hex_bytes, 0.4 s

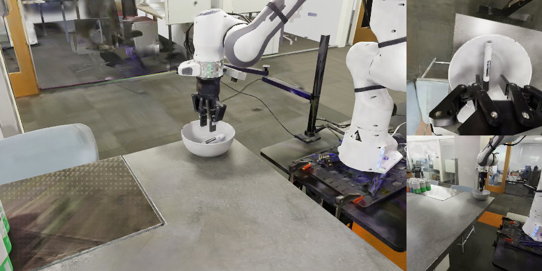R 16 496 992, 0 100 0, 62 0 -78, 42. Camera 582, 0 47 88, 100 0 0

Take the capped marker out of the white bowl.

7FB80E9AD8017FE801924
